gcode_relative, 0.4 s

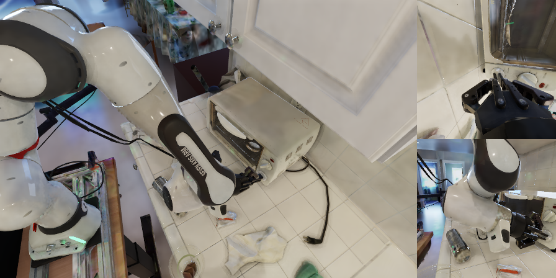R 622 -109 69, 91 7 -41, 41 6 91, 11. Camera 327 -380 755, 23 57 -79, 93 -37 0

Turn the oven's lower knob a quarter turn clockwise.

G91 G1 X-16.1 Y-3.5 Z10.0 A0.0 B0.2 C-0.1 S25.6
